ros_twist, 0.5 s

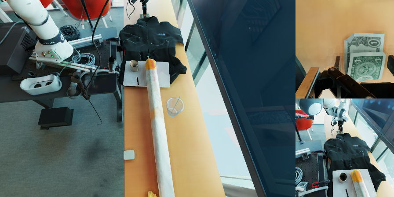R 555 509 14, 0 -1 -100, -2 100 -1, 78. Camera 511 -707 763, 3 45 -89, 100 -6 0

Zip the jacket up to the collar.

twist: {linear: {x: 0.013, y: -0.023, z: 0.113}, angular: {x: 0.00, y: 0.00, z: 0.00}}
gripper: {position: 0.078}
